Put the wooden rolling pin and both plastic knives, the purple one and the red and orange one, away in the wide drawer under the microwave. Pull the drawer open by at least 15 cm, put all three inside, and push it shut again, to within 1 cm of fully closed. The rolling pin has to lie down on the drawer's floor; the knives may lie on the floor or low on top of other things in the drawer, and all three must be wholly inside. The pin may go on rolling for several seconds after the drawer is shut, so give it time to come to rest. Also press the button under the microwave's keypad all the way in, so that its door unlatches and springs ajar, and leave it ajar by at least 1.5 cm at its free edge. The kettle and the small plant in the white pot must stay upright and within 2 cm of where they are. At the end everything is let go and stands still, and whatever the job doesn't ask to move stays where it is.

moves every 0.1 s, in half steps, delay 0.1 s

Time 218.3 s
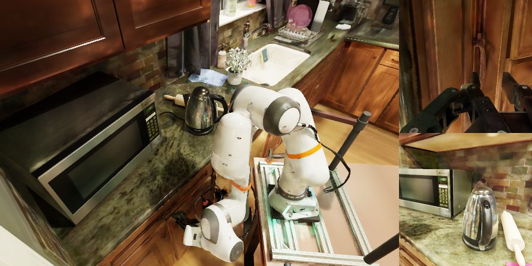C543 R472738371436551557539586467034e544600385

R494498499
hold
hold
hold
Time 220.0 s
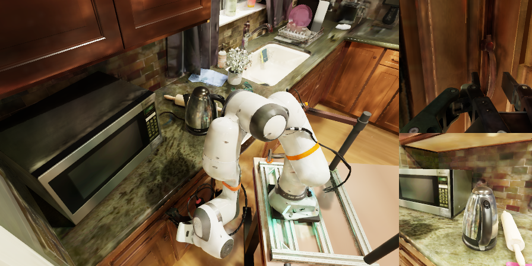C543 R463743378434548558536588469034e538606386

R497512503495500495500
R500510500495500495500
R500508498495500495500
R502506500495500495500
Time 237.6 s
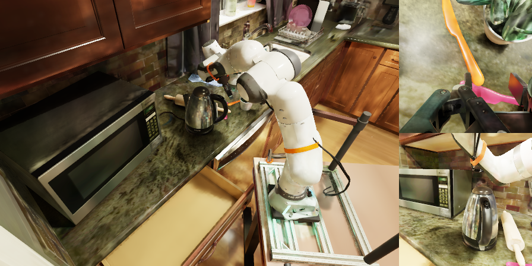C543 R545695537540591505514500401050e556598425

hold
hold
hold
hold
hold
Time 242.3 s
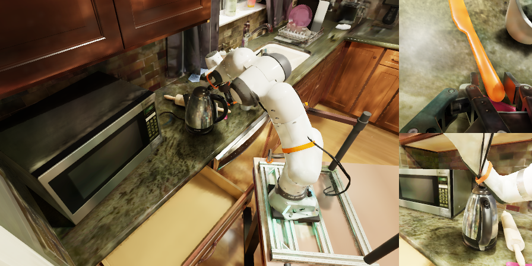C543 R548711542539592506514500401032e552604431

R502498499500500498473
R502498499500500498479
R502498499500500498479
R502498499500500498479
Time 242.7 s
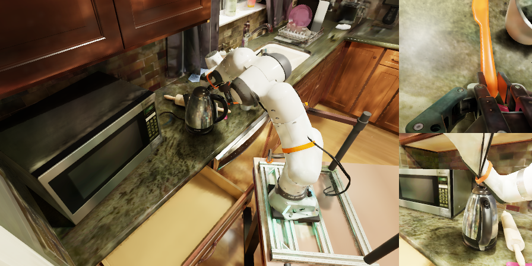C543 R548711542539592506514500401021e552604431

hold
hold
hold
hold
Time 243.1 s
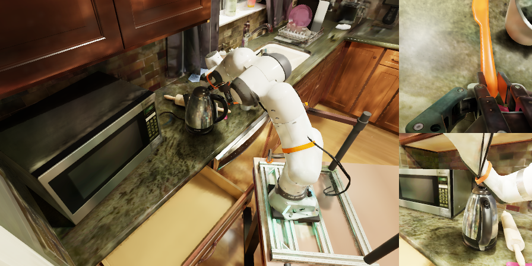C543 R548711541540591506515500401021e552604430

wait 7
R482472500500498502490
R464448498501494502490
R440410494505486505490
R424382491506480508490
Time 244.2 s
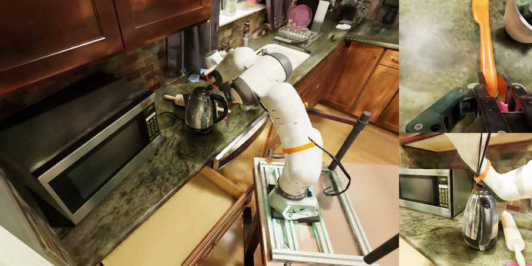C543 R545708541539592508516502401021e552602429

R427360477510474509490
R438350465515468508490
R464350442518466504490
R484358418518468504490
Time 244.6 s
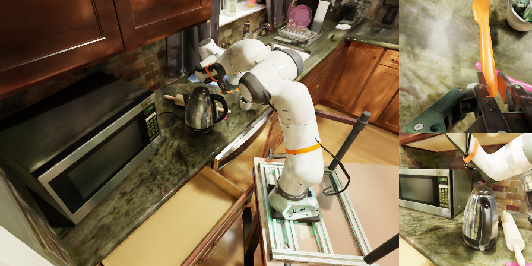C543 R535687540535591521530510405021e560594421

R503376390516470504490
R515390372511472507490
R522416370504478509490
R524436378502482511490
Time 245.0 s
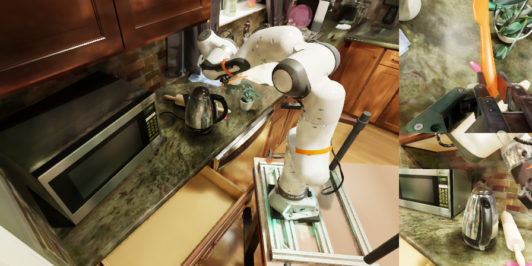C543 R534668528534587535543518412021e582584412

R526446389500486510490
R522458415501490506490e624504478
R521464419501492504490e605508473
R525466420501494502490
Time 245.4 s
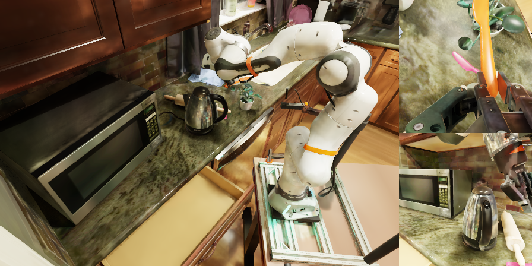C543 R537661513528589537549520415021e607582409

R530466415502496500490
R528470431
R527476426500496500490
R528482422
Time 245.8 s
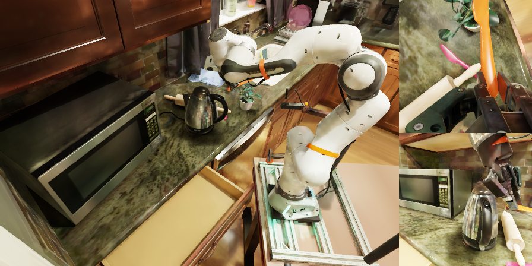C543 R539658501526589538552520417021e619584406

R529484412500496500490
R525486430
R519492428500496498490
R516500424500494498490
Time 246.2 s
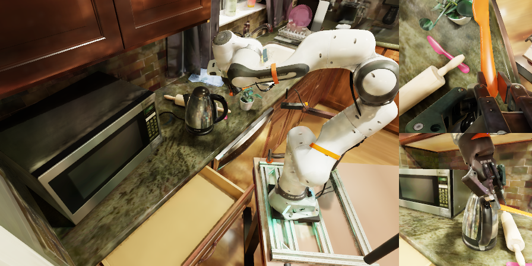C543 R540657488524590537555519418021e628586404

R512506414499494496490
R510506429
R503512427499496498490
R495520423497496497490
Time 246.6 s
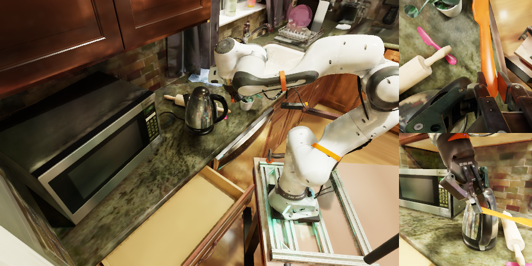C543 R541659477524589539558519421021e634589402

R492526412497494497490
R492520426497496497490
R489522425497496497490
R487526425495496497490
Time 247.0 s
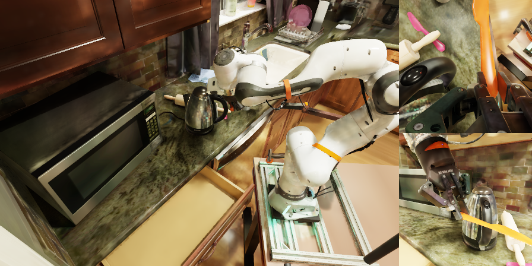C543 R539664466523589540562518424021e636590401

R482532418495494495490
R485526433495496495490
R481528432495494495490
R479532431495494497490
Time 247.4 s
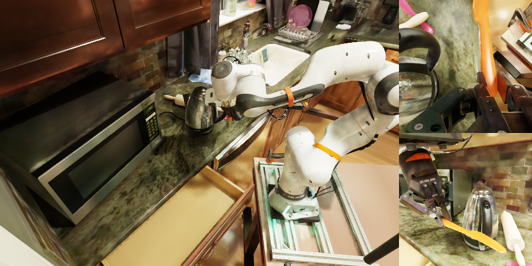C543 R536669455523589540566516426021e637590402

R473538424495494497490
R474532436497496497490
R467534437497496497490
R464538436497494497490
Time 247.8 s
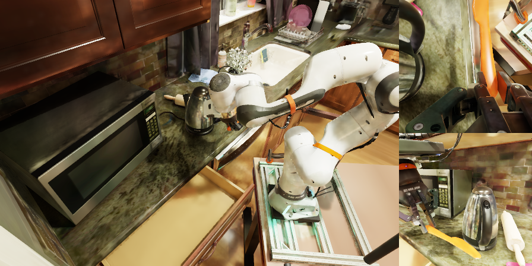C543 R534674445523589540569514429021e636590404

R457546428495494497490
R463538440495496497490
R461542438495496497490
R460544435495496497490
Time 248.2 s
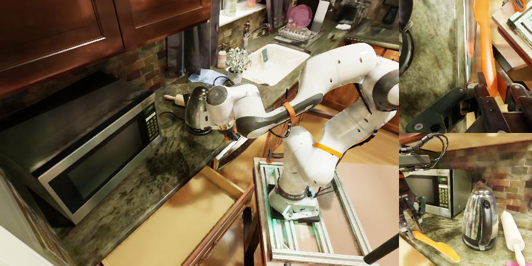C543 R531680435522589539572512432021e632588405

R457548428495494497490
R463540440497496495490
R461544438497496495490e429472479
R458548435497494495490
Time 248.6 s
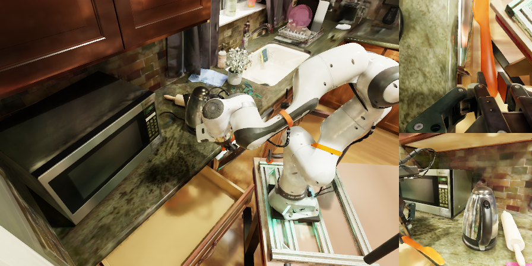C543 R527687426521590539576511435021e626586405

R455554428495494495490
R461546440497496495490
R459550439497496495490
R455554436495494495490
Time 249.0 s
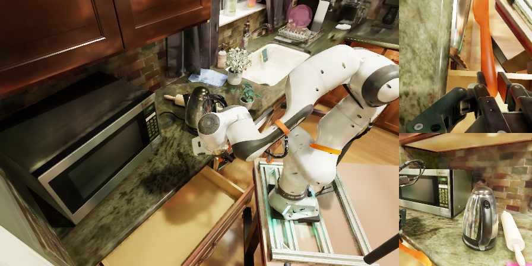C543 R523693417520590540579509439021e618583403

R453558429495494495490
R456550441495496495490
R454552440497496495490
R450556439497494495490
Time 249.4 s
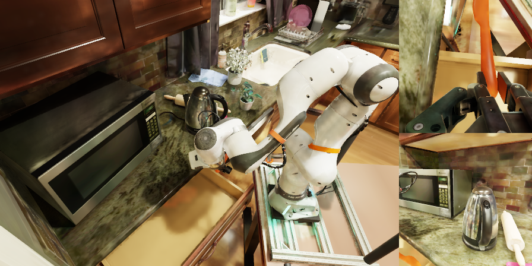C543 R520701408519590539582508443021e610581402

R446562432496494493490
R450552441496496493490
R450560443496496493490
R448566443495494495490
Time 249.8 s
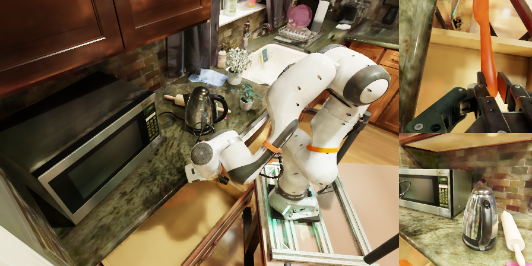C543 R516709400519590539585506447021e600580398

R447574438495494495490
R453564446497496495490
R454572450497496493490
R455582455495496495490
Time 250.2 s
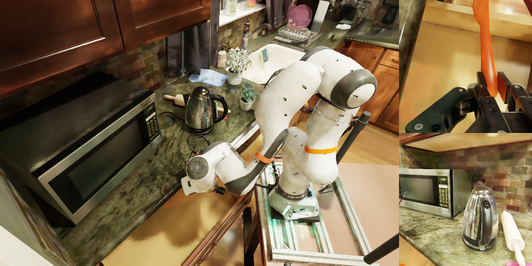C543 R512717393517590539587504451021e589580394

R455594455493496494490
R462582462495498495490
R464588471497498495490
R467588476
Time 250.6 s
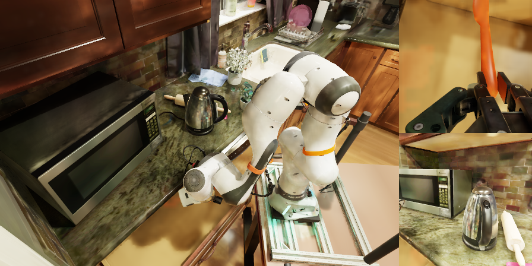C543 R510728388517591538589502455021e578582390

R468588480497500497490
R470584487
R472564489
R473556494
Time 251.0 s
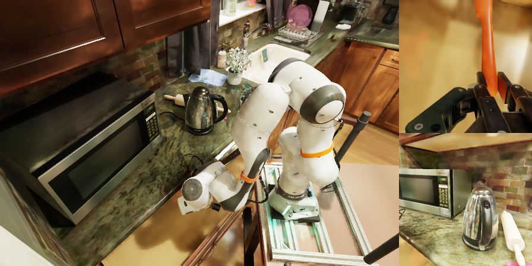C543 R509738386518591537590500456021e569586386

R472548498
R472546498
R473542500
R475540500
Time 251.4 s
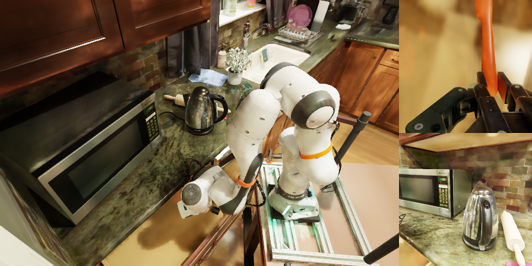C543 R508743385518591537590500456021e564588384

R475538500
R475536502
R475536502
R475532502
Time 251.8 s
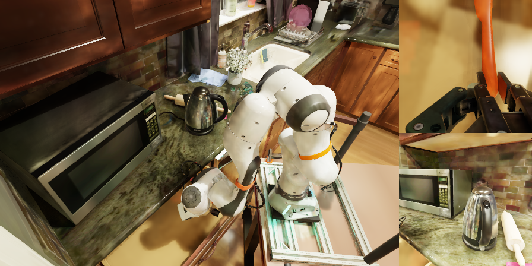C543 R508746385518591537590500456021e561589383

R477528503
R476522505
R476518505
R476516505
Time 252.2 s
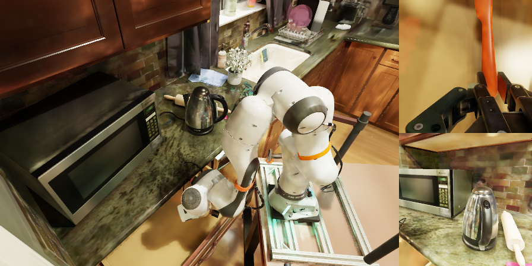C543 R508748385519591537590500456021e559590383

R476516505
R478516505
R485514505
R493508503
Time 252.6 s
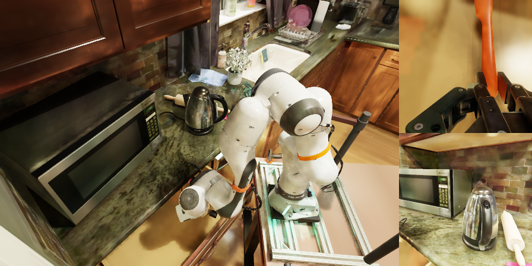C543 R506749385518591537589500455021e557591382

R498502501
hold
R502494499
R502494499
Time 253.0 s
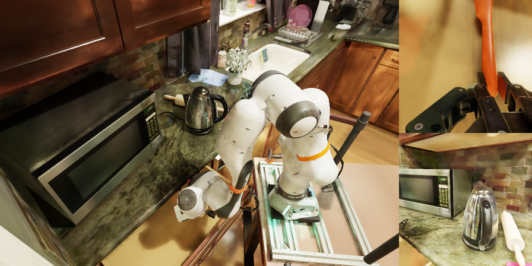C543 R505750385519591537589500455021e555593382

R502494499
R502494499
R502494499
R502494499
R502494499
R504496499
R504496499
R506498499
R506498499
R508500500
R506500501
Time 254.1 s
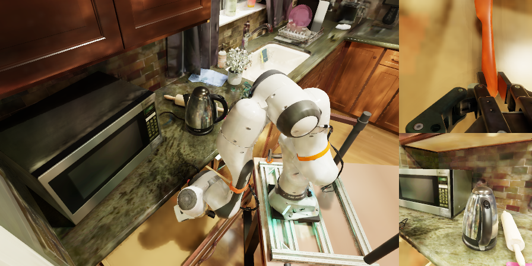C543 R505750385518591537589500455021e556592382

R504500501
hold
hold
hold
R500500500500498500514
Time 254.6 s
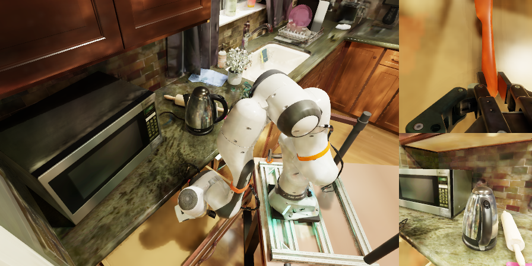C543 R505750385518591537589500455021e556592382

R500498500500498500509
R503466503500500502509
R507434506
R521394517497508503500
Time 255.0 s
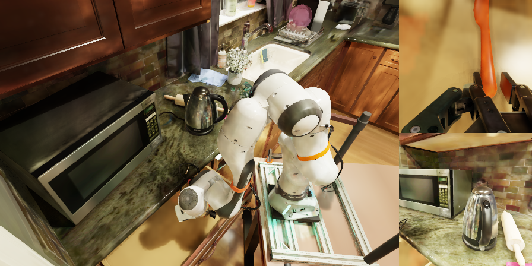C543 R505749385518591537590501455030e558591383

R536366529495514503500
R559352545493524504500
R575350558490530506500
R582358572486532507500
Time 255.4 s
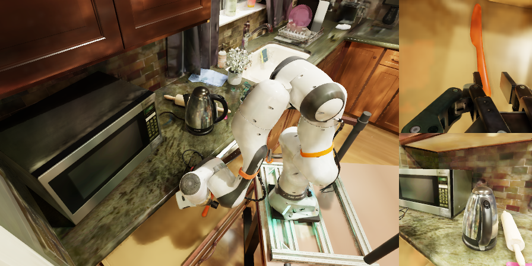C543 R508732390518592535586503448030e574584389

R583366583484534507500
R577376594482534506540
R571384599482534506540
R567392602482532506540
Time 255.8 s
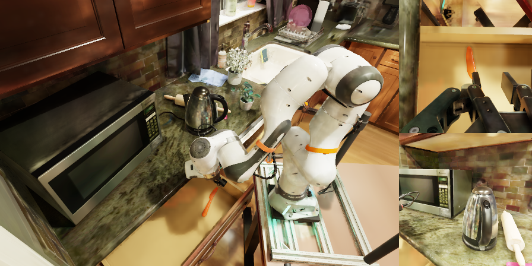C543 R517713404520594529575505434037e600580399

R565398601482532508540
R559416590482528508536
R554430578484522509527
R547444571488518507517
